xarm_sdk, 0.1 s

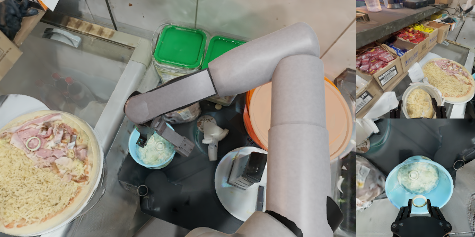R 371 -178 138, 13 4 -99, -28 96 0, 35. L 365 421 451, 74 -33 -59, -40 -92 1, 70. Camera 123 -92 885, 29 -25 -92, -67 -74 0
right.set_servo_cartesian([371.2, -178.1, 137.9, -180.0, 7.7, -163.5])
right.set_gripper_position(420)
left.set_servo_cartesian([364.5, 421.3, 451.1, 179.3, -54.1, -22.9])
left.set_gripper_position(850)

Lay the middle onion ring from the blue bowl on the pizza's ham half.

right.set_servo_cartesian([373.7, -173.6, 146.4, -180.3, 7.3, -166.0])
right.set_gripper_position(392)
